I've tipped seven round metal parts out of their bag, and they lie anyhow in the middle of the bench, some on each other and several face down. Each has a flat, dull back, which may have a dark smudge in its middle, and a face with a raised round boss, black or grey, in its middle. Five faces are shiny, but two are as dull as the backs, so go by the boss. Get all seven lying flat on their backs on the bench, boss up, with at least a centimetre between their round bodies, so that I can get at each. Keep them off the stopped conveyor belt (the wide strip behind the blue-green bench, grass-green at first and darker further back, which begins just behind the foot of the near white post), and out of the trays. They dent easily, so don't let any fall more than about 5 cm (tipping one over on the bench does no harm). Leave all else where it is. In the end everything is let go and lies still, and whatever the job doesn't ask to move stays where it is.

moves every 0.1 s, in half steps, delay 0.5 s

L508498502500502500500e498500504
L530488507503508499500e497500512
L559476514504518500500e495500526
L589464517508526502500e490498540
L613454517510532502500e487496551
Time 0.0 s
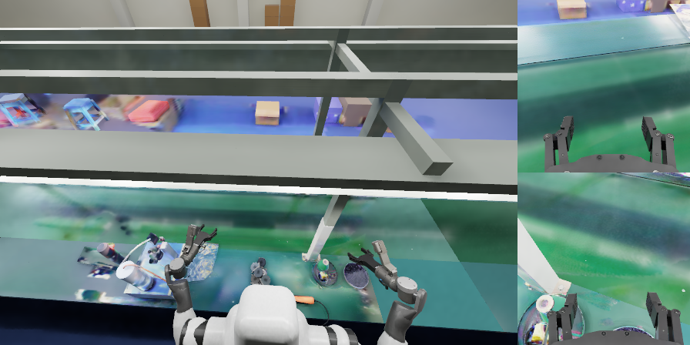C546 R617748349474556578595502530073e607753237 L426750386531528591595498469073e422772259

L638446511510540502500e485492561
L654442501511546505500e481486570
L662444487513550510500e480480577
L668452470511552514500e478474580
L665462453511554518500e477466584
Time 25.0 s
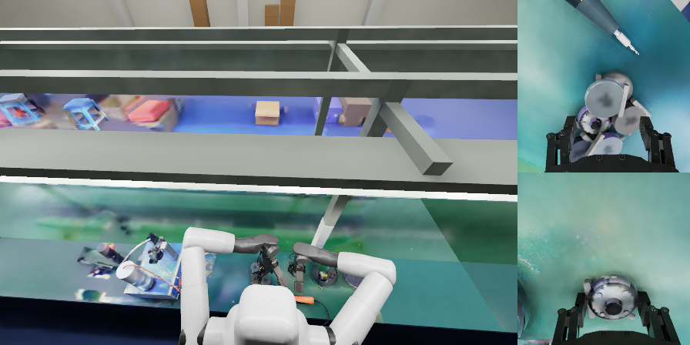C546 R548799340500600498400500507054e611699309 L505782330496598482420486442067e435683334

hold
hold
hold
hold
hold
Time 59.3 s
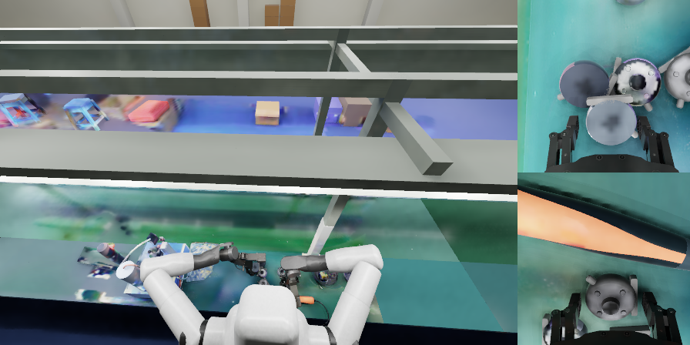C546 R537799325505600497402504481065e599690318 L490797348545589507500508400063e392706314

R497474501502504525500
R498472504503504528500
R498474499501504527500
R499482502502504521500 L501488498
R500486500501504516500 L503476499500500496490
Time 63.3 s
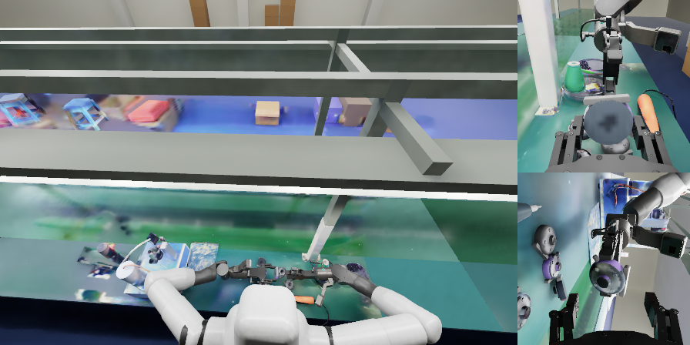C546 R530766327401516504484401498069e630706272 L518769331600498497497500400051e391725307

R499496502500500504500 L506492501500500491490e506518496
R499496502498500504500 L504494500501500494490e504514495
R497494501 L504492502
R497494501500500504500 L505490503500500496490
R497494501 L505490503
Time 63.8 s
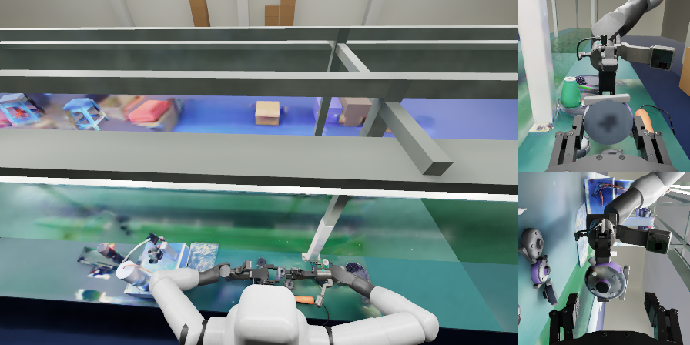C546 R529764327400508505492400499069e630708273 L521767329599488496496500400051e394729309

R497496501 L504492500501500494490
R497496501501502503500 L504492502501500494490
R496494500 L504492502
R496494498498500504500 L504490502500500496490
R497494501 L505488503501500494490
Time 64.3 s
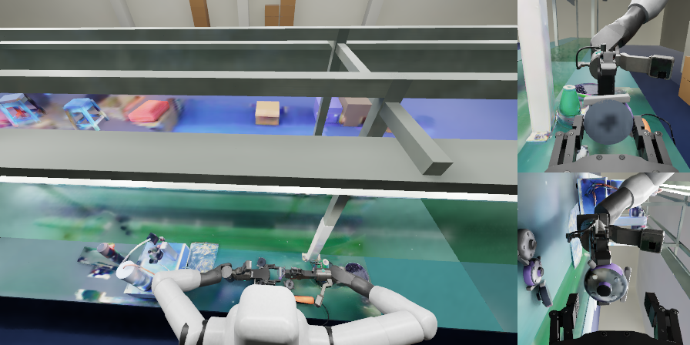C546 R529763327400505505495400499069e630708274 L523765329599484496496499400051e395732309

R497494501500500504500 L506490501
R497494501 L504492502502500496490
L502494501
hold
hold
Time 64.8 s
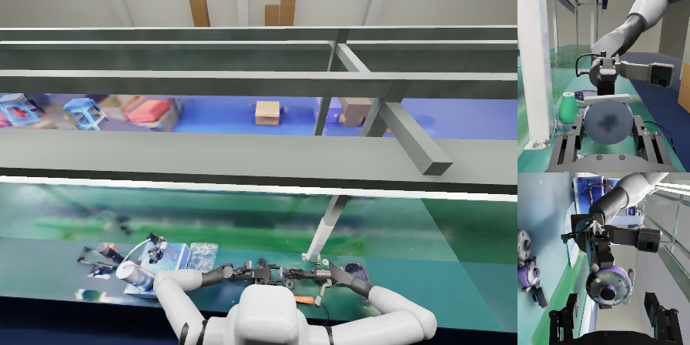C546 R528762327400503505497400499069e630708275 L524763329598479496495499400051e397733310

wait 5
L504500500
L512498499
L514498498
L515500496
L511500496
L510500498
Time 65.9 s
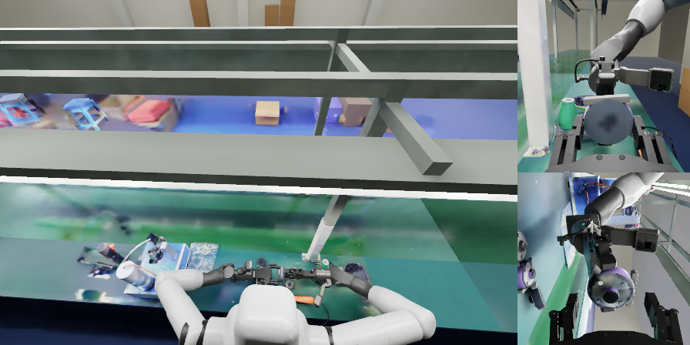C546 R528762327400501505499400499069e629709275 L525762329597477495495500400051e398734310

L512500499
L509500500
hold
hold
hold
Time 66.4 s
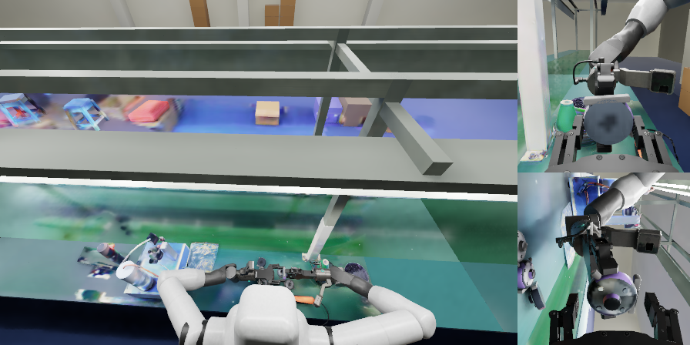C546 R528762327400501505499400499069e629709275 L528762328597477495495500400051e399735311

hold
R500500500499500502460
R500500500499500502460
R500502500500500500460
R500502500500500500460
R500502500500500500460
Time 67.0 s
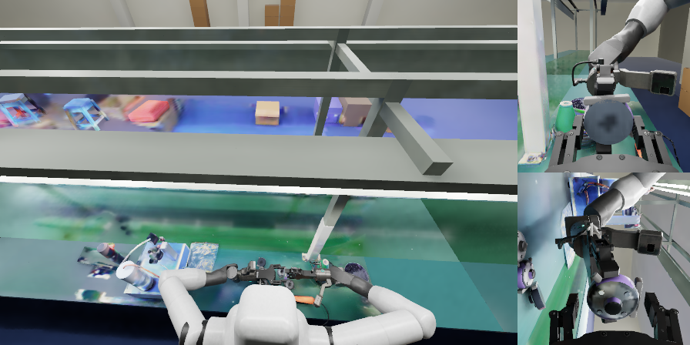C546 R528762327400501505499400499069e629709275 L529762328597477495495500400051e400735312

R500502500500500500460
hold
hold
hold
hold
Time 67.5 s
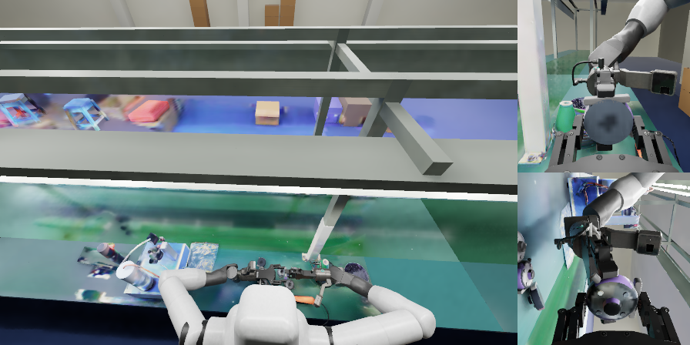C546 R528761327400500505500400499053e629709275 L529762328597477495495500400051e400735312

L500500500498500499514
L500500500498500499512
L501500498500500500510
hold
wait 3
R504504500 L492500498
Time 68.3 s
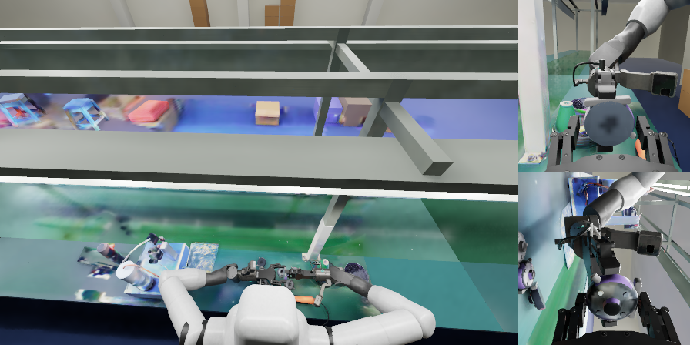C546 R528762327400500505500400499053e629709275 L529762329597477496496499400061e400735312

R512508499 L485502500
R516514499499500493490 L477504502
R519518498498500486490 L474504503
R521516498498500479490 L472506507497502507500
R521514498499500478490 L473508512492502512500
R520512500498500475490 L474506514490502517500
R519512502499498473490 L476508513488502521500
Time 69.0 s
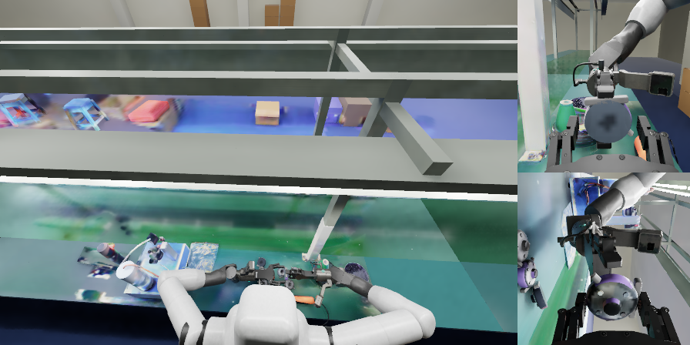C546 R529763327400501505499400499053e629709275 L527762328597477495495499400062e399734311

R519508502500498471490 L477506516488500521500
R520510500500500471490 L477506516485500522500
R520510500501500470490 L477506516485500524500
R518510499499500469490 L478506519486500525500
R518508499499498469490 L478506519486500525500
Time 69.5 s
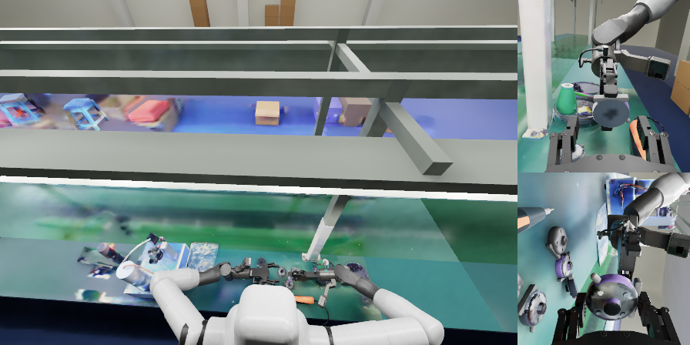C546 R534769326403522504478403503053e631706269 L521764330599487495494491401062e394729308

R518510499500498467490 L478506519484498526500
R519510502500498467490 L480506519483496527500
R518510499500498467490 L479504521486494526500
R518512499498498466490 L481504522486494526500
R516512499498500466490 L481504522485494528500
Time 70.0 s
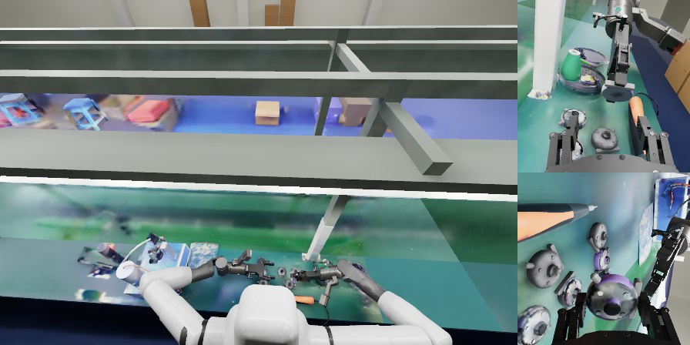C546 R540774326413550502450413505053e631705263 L515768334600508496498475403062e388721306

R517514501501498465490 L481504522485492528500
R516514499500498467490 L481504522486490526500
R515512500500498467490 L481504522486490526500
R516514499500498467490 L481504522485490528500
R514516498499498469490 L483504523487490527500
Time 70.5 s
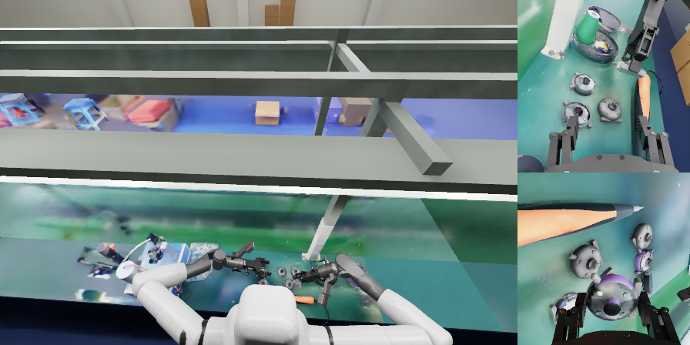C546 R545779325434575500426434508053e631703264 L510771339594533496510460409062e385713304

R515518496499498469490 L485504522489490528500e509494513
R514518498499498469490 L483506523489488528500e510494516
R512518497498498471490 L485506522488486525500
R512520497497498472490e483498552 L483508523490486526500
R512520497498500475490e481498551 L485508524491488524500
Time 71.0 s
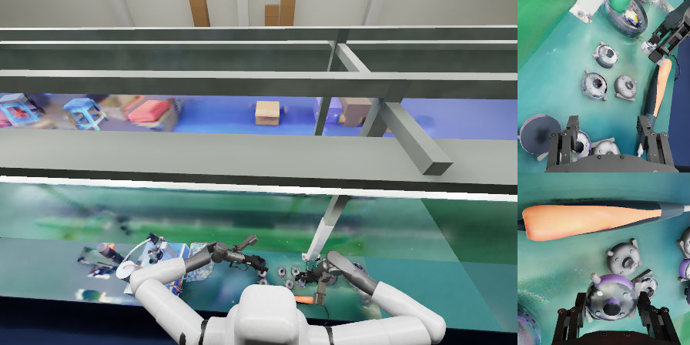C546 R551784325460592499409460508053e630701272 L504774344583556497530451419062e386708305

R505512498500500485490 L490504517496492514500
R505508498499498488490 L492504518499492513500
R504506500500498491490 L488506516494490517500
R504506502499500493490 L491504515496492514500
R504508500500500491490e486482525 L491504514499494511500
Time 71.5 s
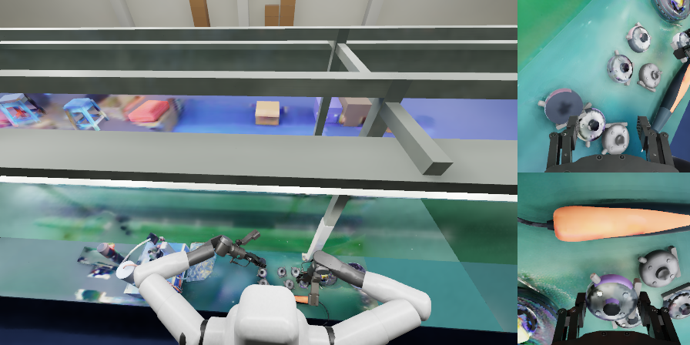C546 R555789324487599497401487509053e626698285 L499778348567575498552451430062e389706309

R504510500500500491490e483476527 L490506511498494510500
R504508502502500492490 L493506510498494510500
R504508502501500494490 L494506513498494510500
R504508502 L495506511498494508500
R504510502 L492506512498494508500
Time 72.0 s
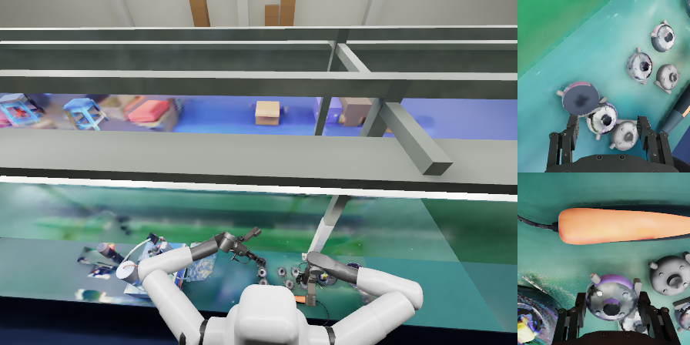C546 R556791324496600496400496509053e623697291 L497779351557582499563455436062e392704313

R502510501e494490508 L493506510498494508500
R500510500e494490508 L495506511500496509500
R503504503 L497504507500498504500
R501504503 L498504508500496504500
R499506502 L498506508499494506500
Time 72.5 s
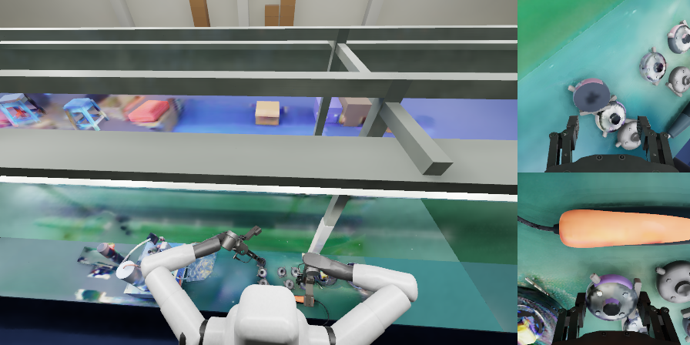C546 R557794324501600496400501508053e621694296 L495781352550587499570459441062e394702316

R500506500 L498504508499496506500
R502508501 L499504506500496504500
R501508503 L500506504499496506500
R500506500 L501506503
R500506500 L502504505500498504500
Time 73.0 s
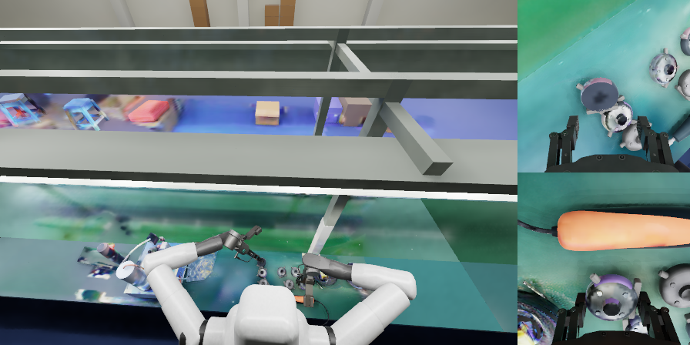C546 R557796324501600496400501508053e620694297 L494783354545589499574462445062e396701318

R500508500 L501506507501496507500
R499508502 L502506505502496505500
R499506502 L502504505500496504500
R500506500 L501506503
R500506500500500500514 L502502505
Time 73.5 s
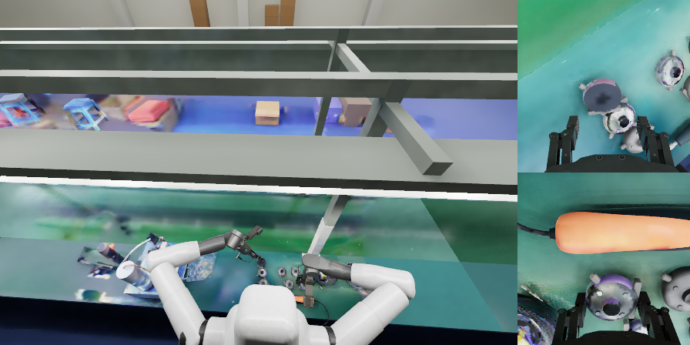C546 R557797324501600496400501508053e620694298 L495784354541591499577465447062e399701320

R500504500500500500513 L498502504
R499502502500500500511 L498500504
L498500504
hold
hold
